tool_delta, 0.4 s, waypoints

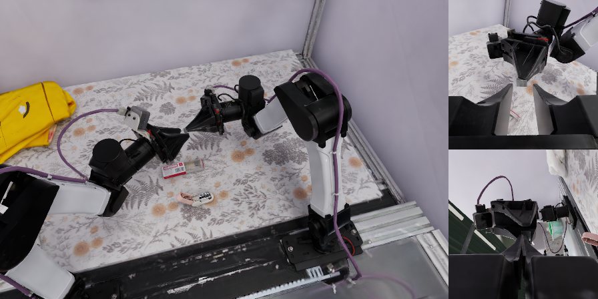R -89 616 516, -96 0 -26, 7 96 -27, 0. L -114 610 490, 67 -9 74, 71 -23 -67, 30. Camera 795, 0 81 58, 100 0 0

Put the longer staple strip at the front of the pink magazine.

R500500500500500500500 L497499507500499500494
